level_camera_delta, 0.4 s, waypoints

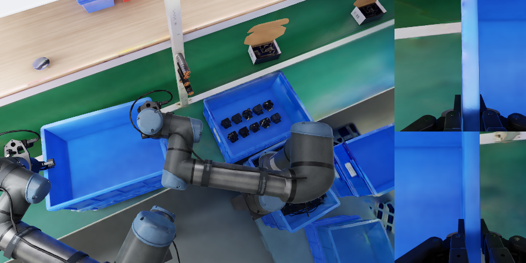R -159 913 300, -7 98 20, 95 0 32, 18. L -601 917 159, -7 98 21, 95 -1 32, 18. Camera 1270, 0 95 32, 100 0 0

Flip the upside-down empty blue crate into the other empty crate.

R499509504500500499483 L499509504499500499483
